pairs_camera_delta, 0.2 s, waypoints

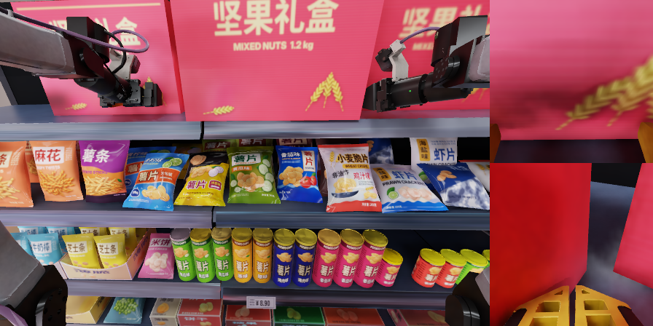R 290 -159 524, -49 -9 87, 86 -19 47, 0. L -300 -177 592, 5 -1 100, 100 -1 -5, 93. Camera 111, -2 -91 -40

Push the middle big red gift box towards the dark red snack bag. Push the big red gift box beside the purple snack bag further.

R: position x=-5 y=-4 z=-3 rotation rx=+1.3 ry=-1.3 rz=-0.7 | L: position x=+1 y=+1 z=+1 rotation rx=-0.1 ry=+0.3 rz=+0.0
